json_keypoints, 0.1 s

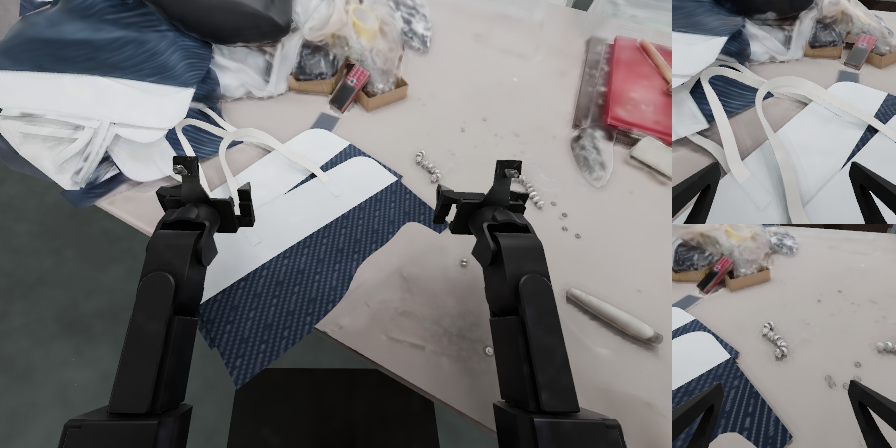R 552 -231 112, 92 0 -38, -1 -100 -1, 99. L 550 225 111, 93 -2 -37, -2 -100 1, 99. Base. Camera 217 24 552, 51 -2 -86, 0 -100 3
{"right": {"points": [440.9, -230.3, 157.5, 552.4, -171.2, 112.6, 551.4, -290.0, 111.0]}, "left": {"points": [438.2, 226.8, 154.9, 548.9, 165.1, 111.3, 550.8, 284.4, 110.6]}, "base": [0.0, 0.0, 0.000]}

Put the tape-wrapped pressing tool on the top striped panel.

{"right": {"points": [440.9, -230.2, 157.6, 552.3, -171.1, 112.8, 551.4, -289.8, 111.2]}, "left": {"points": [438.1, 226.7, 154.7, 548.8, 165.0, 111.1, 550.7, 284.2, 110.3]}, "base": [9.6, 2.5, 0.002]}
